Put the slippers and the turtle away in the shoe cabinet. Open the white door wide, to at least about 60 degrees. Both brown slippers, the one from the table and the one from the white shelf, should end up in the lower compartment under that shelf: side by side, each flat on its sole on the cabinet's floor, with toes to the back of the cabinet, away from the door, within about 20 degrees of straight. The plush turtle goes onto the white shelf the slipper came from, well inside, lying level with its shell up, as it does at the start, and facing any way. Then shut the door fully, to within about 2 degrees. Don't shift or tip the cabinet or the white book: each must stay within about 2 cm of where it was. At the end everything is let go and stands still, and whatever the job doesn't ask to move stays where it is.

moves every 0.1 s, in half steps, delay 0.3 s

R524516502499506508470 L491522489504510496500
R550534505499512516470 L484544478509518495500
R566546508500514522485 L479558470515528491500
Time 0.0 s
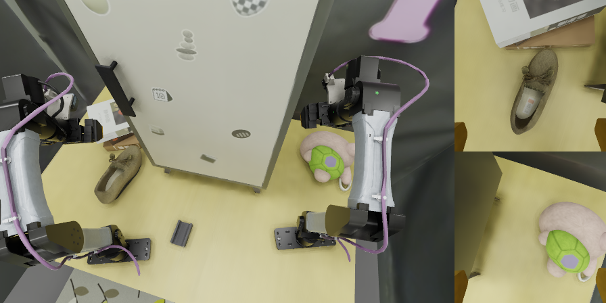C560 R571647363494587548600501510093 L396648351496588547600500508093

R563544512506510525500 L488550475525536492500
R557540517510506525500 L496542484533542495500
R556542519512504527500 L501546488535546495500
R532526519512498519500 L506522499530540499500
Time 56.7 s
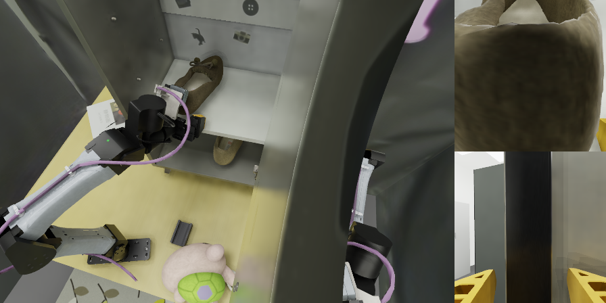C560 R513600250410458489489498599049 L473638366538542583591502458092

L508472521507498495500
L506472519507498495500
L506474519507498495500
L504480516507498495500
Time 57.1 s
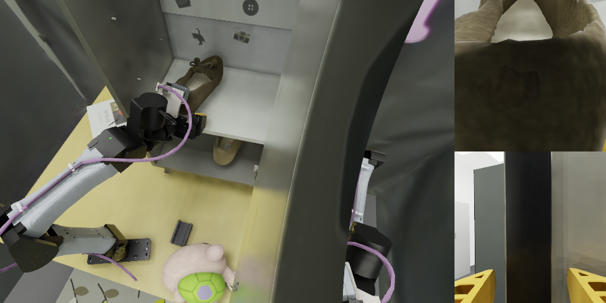C560 R513600250410458489489498599049 L474637367538542583591501458092

L503488510504498496500
L501494506
L502496502
hold
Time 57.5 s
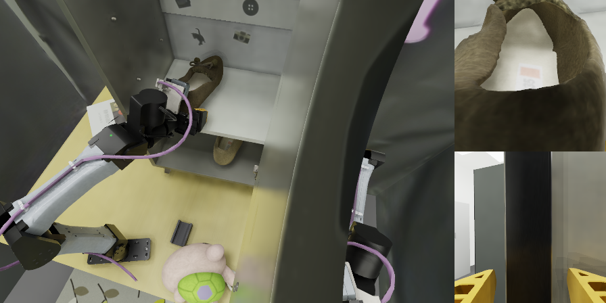C560 R513600250410458489489498599049 L474635369538539584591500458092

hold
hold
hold
L500502500500500500460
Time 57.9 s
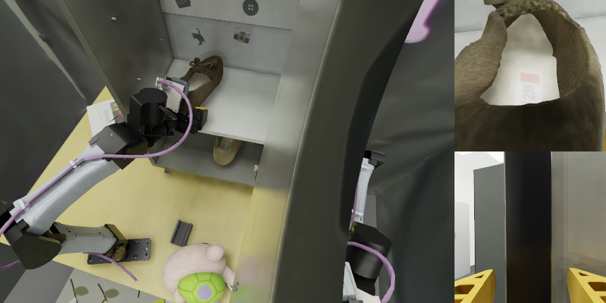C560 R513600250410458489489498599049 L475634369538538584591500458092

L500502500500500500460
L500502500500500500460
L500502500500500500460
L500502500500500500460
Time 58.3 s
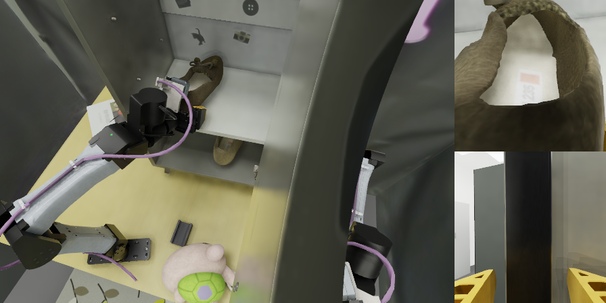C560 R513600250410458489489498599049 L475634369538538584591500458081

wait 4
L500478476500506500490
L500456452498510498490
L499448426498514498490
L493442405498518496490
L487440398501518494490
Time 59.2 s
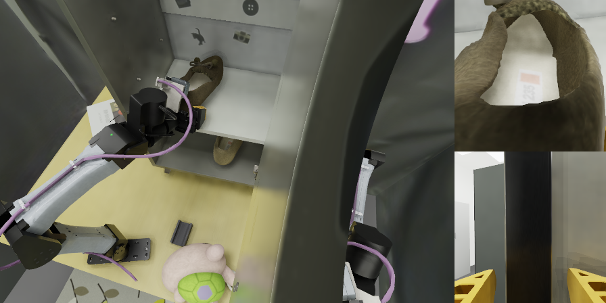C560 R513600250410458489489498599049 L475634368539540583590501457081

L477440397503516490490
L475444399503516490490
L475452397501516490490
L472464397497516492490
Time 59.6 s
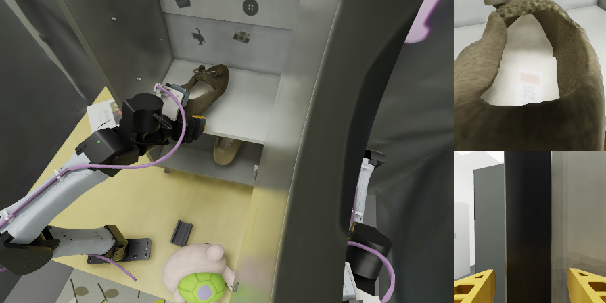C560 R513600250410458489489498599049 L476629354548540578585500448081

L467472399497516492490
L463478402495516493490
L459484404495516493490
L455492405492516495490
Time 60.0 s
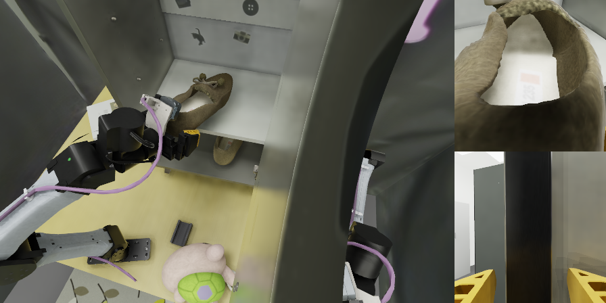C560 R513600250410458489489498599049 L474624338558539572578497438081

L454498409492516497490
L452516415490516501490
L449530421488514503490
L448538431487512505490
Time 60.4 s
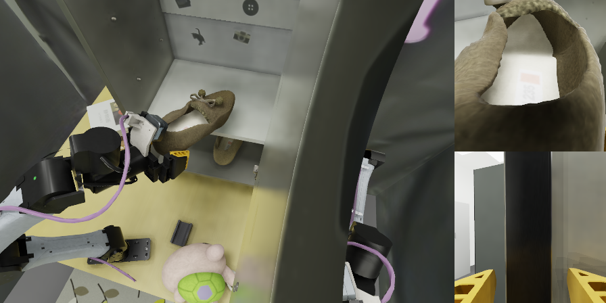C560 R513600250410458489489498599049 L471622325567538563570494429081

L449562445485506509490
L450578459485500513490
L452580471485496515490
L451584489486488517490
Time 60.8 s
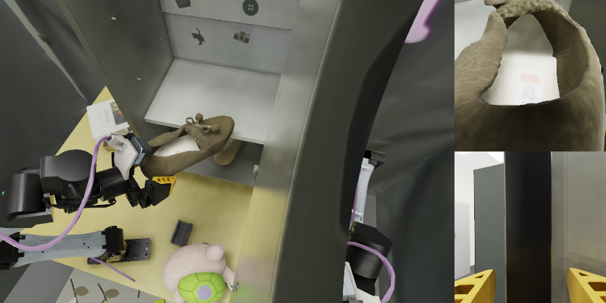C560 R513600250410458489489498599049 L466625311575541552560490421081

L449584505489480515490
L451586513493476515490
L453586526495470514490
L456582536497466512490
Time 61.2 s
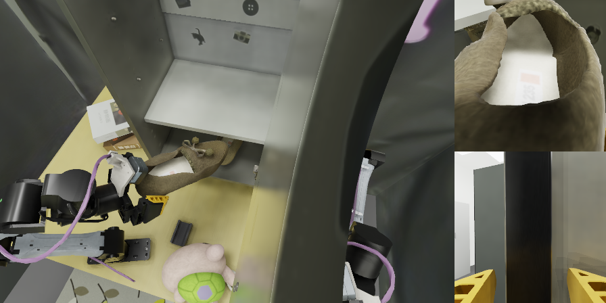C560 R513600250410458489489498599049 L460639307571551548562489422081

L460574540499466510490
L469566551503462506490
L480558558508462501490
L489538551508468497490
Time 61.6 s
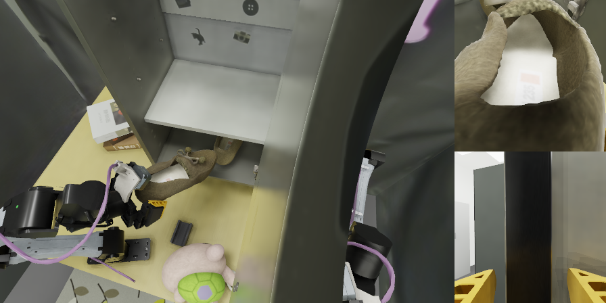C560 R513600250410458489489498599049 L456653310560560554571492430081

L502524560513470491490
L516514570517470488490
L526514583521470488490
L534514588523472490490
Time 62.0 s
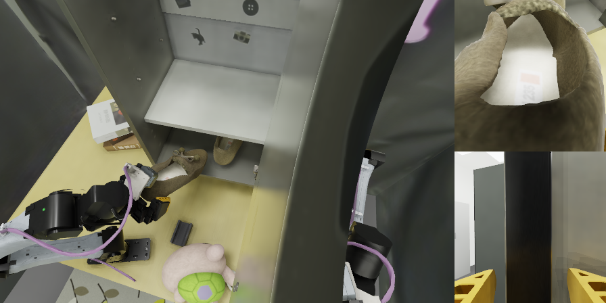C560 R513600250410458489489498599049 L454663317549561562580495441081

L540502590527476488490
L540494592529476487490
L538488592531478487490
L533488594531476487490
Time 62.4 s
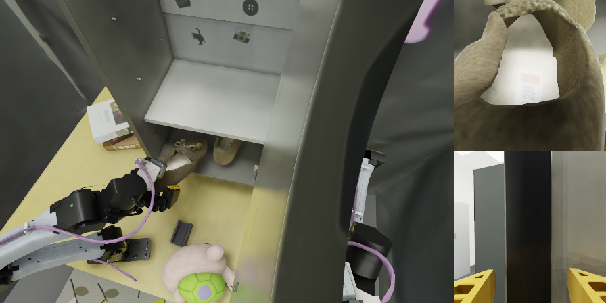C560 R513600250410458489489498599049 L460670329541558570587498451081

L528492591529478487490
L524494589529478487490
L522500586527478486490
L518500582527480488490
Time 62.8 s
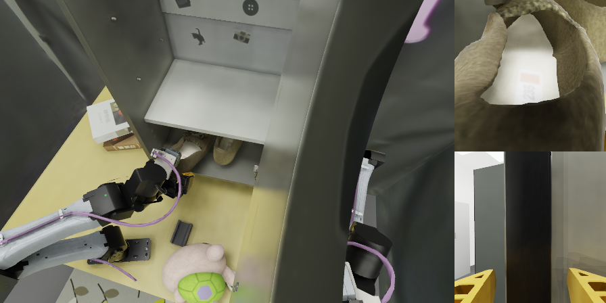C560 R513600250410458489489498599049 L466674340536553577590500457081

L510490561523484488490
L505486553521486488490
L503484549519488490490
L501492548517488492490
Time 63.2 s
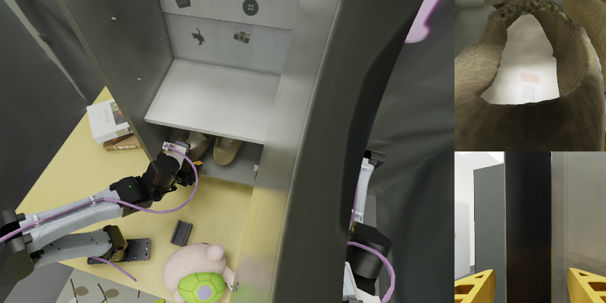C560 R513600250410458489489498599049 L470680352531547583593501464081

L498496538514490495490
L499492530513492495490
L498490526511494495490
L496492526511494495490
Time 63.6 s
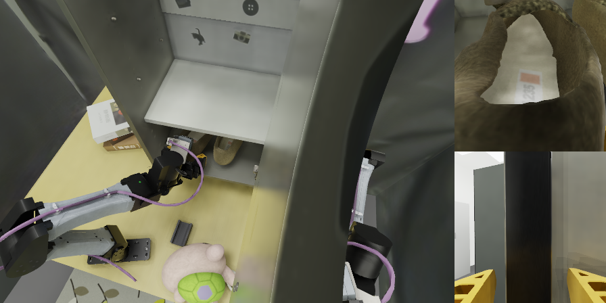C560 R513600250410458489489498599049 L471681358529543585594501467081

L498492524509494495490
L500492522509496495490
L502494520507498495490
L500492518506498497490
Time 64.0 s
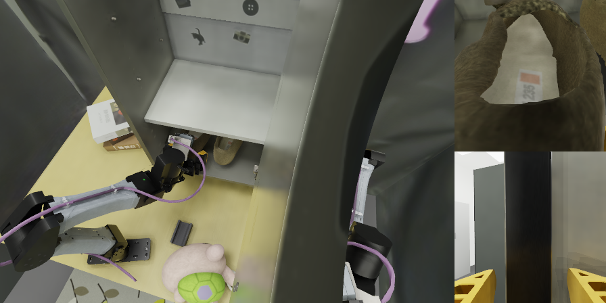C560 R513600250410458489489498599049 L471682362528542587595501469081

L501492512506498497490
L501490508
L499490506
L499490506
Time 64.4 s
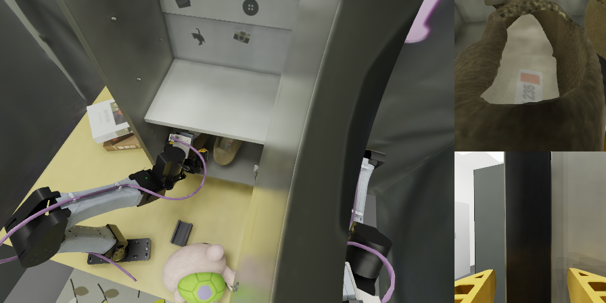C560 R513600250410458489489498599049 L471683363528540587595501470081

L498490504
L498490504
L498490504504498498514
L498492504502498498513
L498494502502498498512
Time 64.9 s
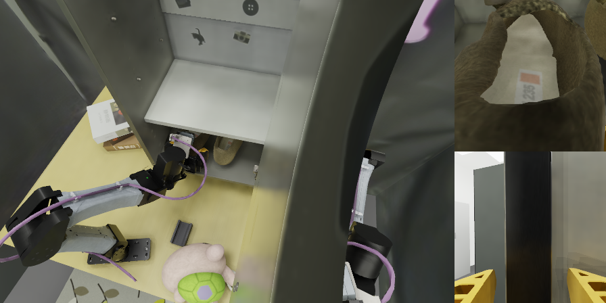C560 R513600250410458489489498599049 L472682364528540588595501470081

L496502500
L494508497
L494508497
L494508497
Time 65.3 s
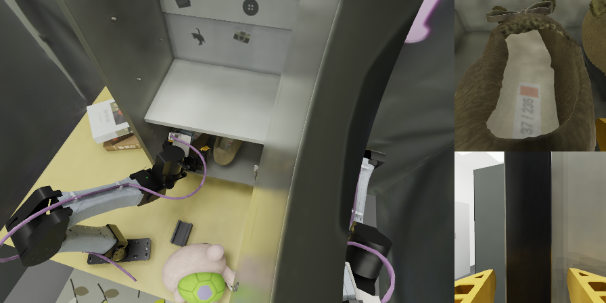C560 R513600250410458489489498599049 L472680365529536589595499470092

L494508497
L494508497
L496508498
L496508498
L498504498
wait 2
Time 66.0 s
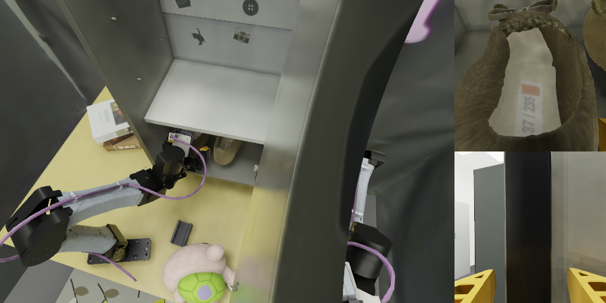C560 R513600250410458489489498599049 L472681364527538588595500470092

hold
hold
L502496500
hold
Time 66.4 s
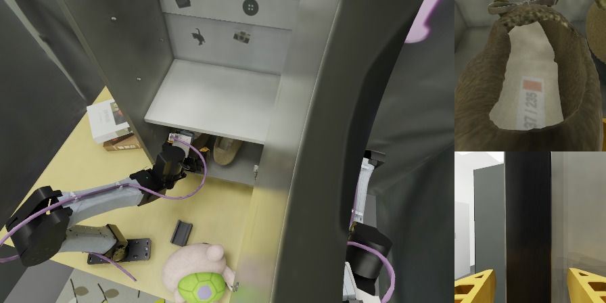C560 R513600250410458489489498599049 L471682364527539588596501470092

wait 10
L493494471
L485490442
L478492432
L469516419493502505500
L464538414487504511500
L468552435487504515500
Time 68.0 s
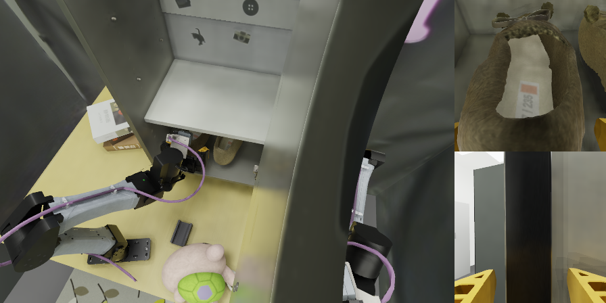C560 R513600250410458489489498599049 L471674357531532590595497469092

L478552440485510515471
L485554442483518514470
L498556436479532514484
L510552435477542512500
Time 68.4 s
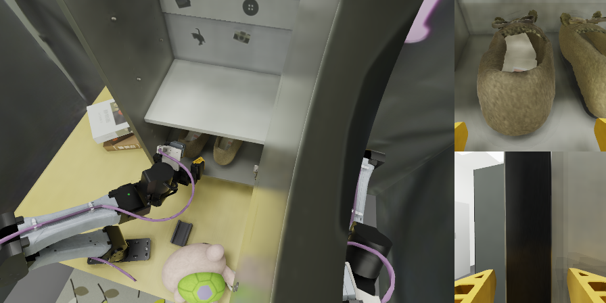C560 R513600250410458489489498599049 L469673349534533588594495466079

L524556434473550514500
L531562431472558515500
L533562427472562515500
L531554427473562512500
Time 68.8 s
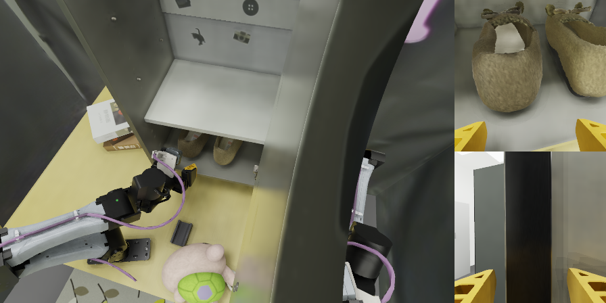C560 R513600250410458489489498599049 L469673341546537581588493453063

L531552423473562512500
L532550421473564510500
L530546418473564508500
L528540418475564506500
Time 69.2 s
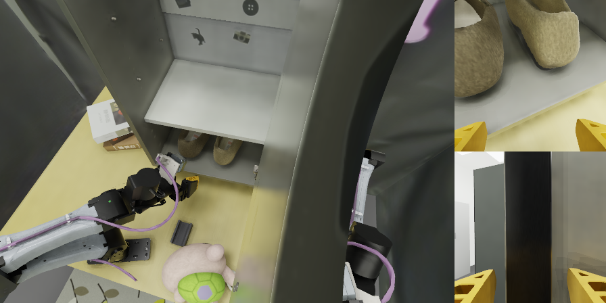C560 R513600250410458489489498599049 L473676333562546563574489434063

L528536416476566504500
L526532416476566502500
L524532416474566502500
L522530414474566500500
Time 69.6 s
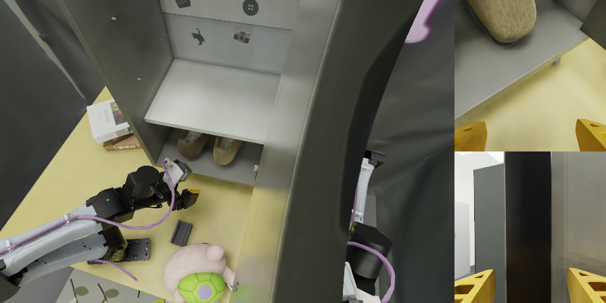C560 R513600250410458489489498599049 L477681323576553537553482417063

L520526414472566497500
L516522413472564495500
L514518413472564495500
L510516411472564493500
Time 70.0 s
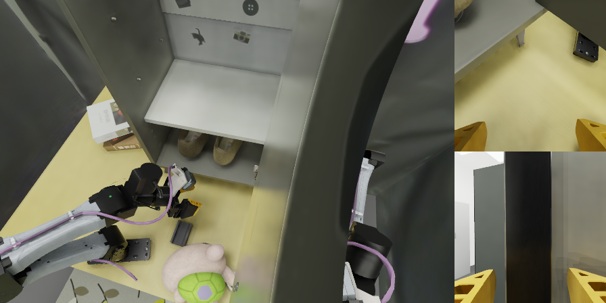C560 R513600250410458489489498599049 L480685315582556514533474409063

L506516410471564491500
L502516410471562491500
L498514413471560489500
L498508419471554489500
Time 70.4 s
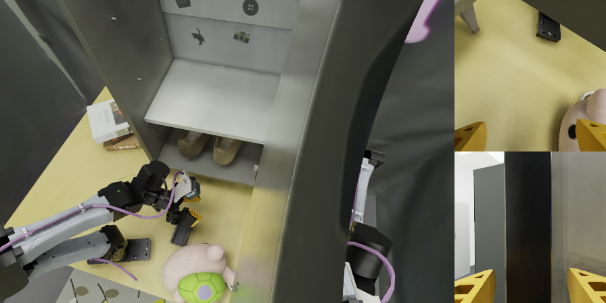C560 R513600250410458489489498599049 L482687306582555487509464407063

L495504427473548489500
L493500443477536492500
L493498445479532492500
L491498449478528494500
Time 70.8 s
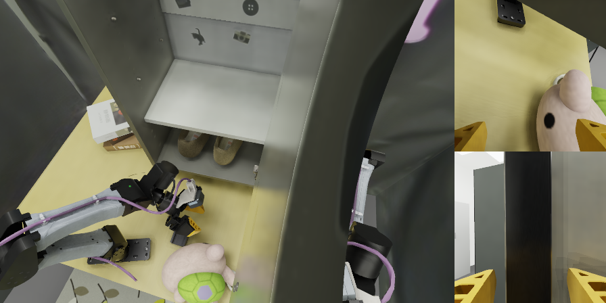C560 R513600250410458489489498599049 L483690298578551465489456411063

L491500449478528494500
L491502451476526496500
L491502451476526496500
L491500451476526496500
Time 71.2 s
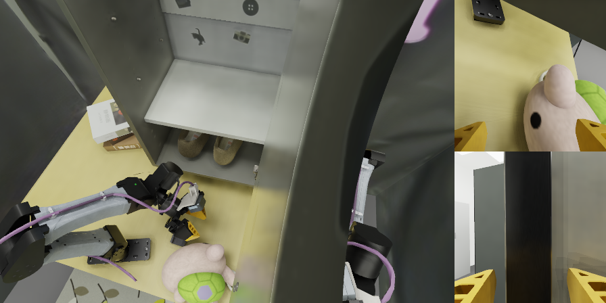C560 R513600250410458489489498599049 L483691294575548455478454414063

L490498457478522496500
L489496463480518498500
L489496467480514498500
L489496471480512498500
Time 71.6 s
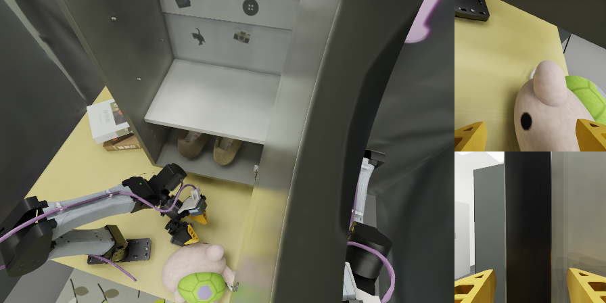C560 R513600250410458489489498599049 L483691291573546449471452417063

L489498471480512500500
L489500471482510500500
L490498475484508500500
L494496481488506499500
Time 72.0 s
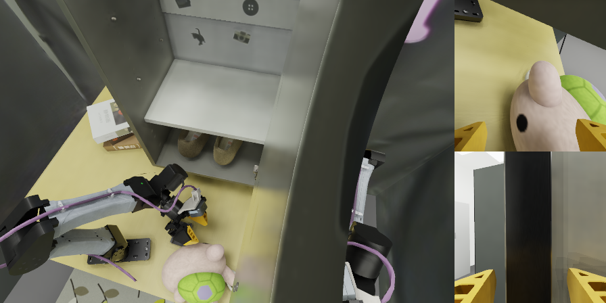C560 R513600250410458489489498599049 L483691290572544446469451419063

L493498487490504499500
L495502491494502501500
L496504496
L498506498
